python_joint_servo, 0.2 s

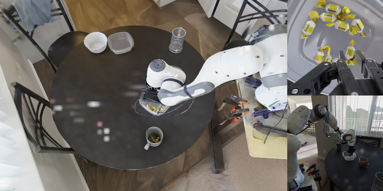R joints 32 50 -30 -97 33 140 81, 672 47 47, 4 -3 -100, 100 -8 4, 24. Camera 680 552 1053, 4 -46 -89, -100 -7 -1
arm.servo_j([0.551, 0.874, -0.522, -1.690, 0.576, 2.451, 1.414])
arm.gripper.move(0.024)

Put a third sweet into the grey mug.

arm.servo_j([0.512, 0.887, -0.480, -1.680, 0.602, 2.491, 1.385])
